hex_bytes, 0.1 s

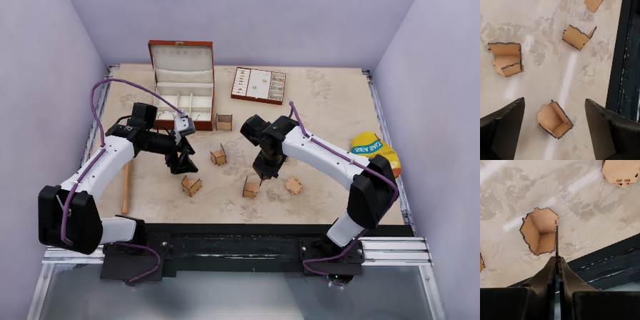R 91 837 389, 8 98 19, 85 3 -52, 2. L -128 807 427, 85 52 9, 25 -23 -94, 69. Camera 960, 2 88 47, 100 -2 0

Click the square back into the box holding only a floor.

7E68238547E17F87FEFFF7FF7FE80580080080034D
